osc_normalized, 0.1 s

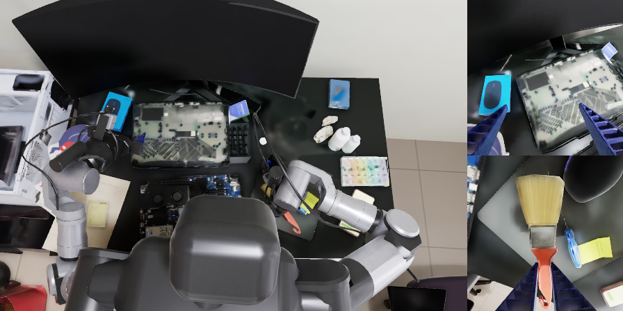R 247 -201 74, 0 -1 -100, 57 -82 1, 20. L 441 311 220, 78 -23 -59, -29 -96 -1, 103. Camera 37 -34 1210, 32 1 -95, 6 -100 1

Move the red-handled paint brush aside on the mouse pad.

[0.024, -0.024, 0.009, 0.000, 0.000, 0.000, 1.00, 0.000, 0.000, 0.000, 0.000, 0.000, 0.000, -1.00]
